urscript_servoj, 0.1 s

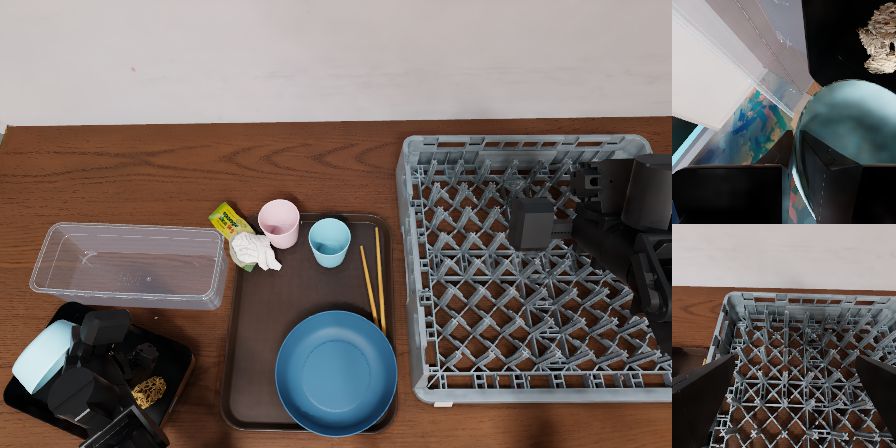R joints -1 70 74 -44 1 0, 353 -256 308, 76 -2 -65, -2 -100 1, 86. L joints 39 83 6 62 0 139, 257 461 116, 75 61 -27, -61 47 -64, 3. Camera 61 57 837, 46 -2 -89, -4 -100 0
servoj([-0.0099, 1.2220, 1.2862, -0.7698, 0.0133, -0.0047]) # right
rq_move(0) # right
servoj([0.6874, 1.4504, 0.0990, 1.0805, -0.0006, 2.4247]) # left
rq_move(245) # left

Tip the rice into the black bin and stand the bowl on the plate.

servoj([0.6711, 1.6896, 0.0617, 1.3938, -0.0129, 2.6015]) # left
rq_move(255) # left
